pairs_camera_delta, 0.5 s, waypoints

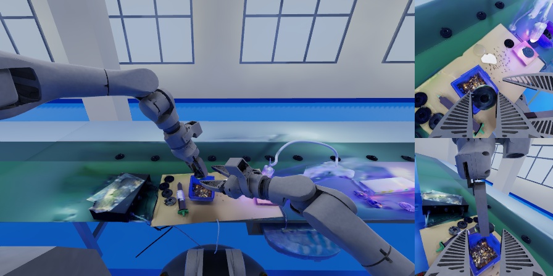R 6 147 657, -66 3 75, 58 -62 53, 71. L -32 140 690, 33 72 61, 76 18 -63, 51. Base. Camera 602, 0 -89 -46

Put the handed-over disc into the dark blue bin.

R: position x=-33 y=+5 z=+38 rotation rx=-0.3 ry=+0.6 rz=-0.2 grip=+1 | L: position x=+0 y=+0 z=+0 rotation rx=-0.1 ry=-0.1 rz=-0.1 grip=-21 | base forward=+0 left=+0 turn_left=+0.0
